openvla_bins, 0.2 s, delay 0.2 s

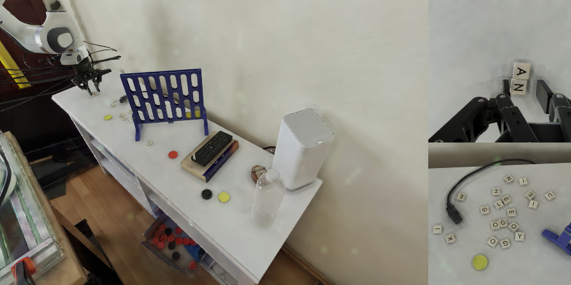R -586 -252 1067, 2 71 70, 65 -54 53, 37. Camera 569, -3 -72 -70

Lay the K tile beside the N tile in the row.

145 134 116 127 87 87 104
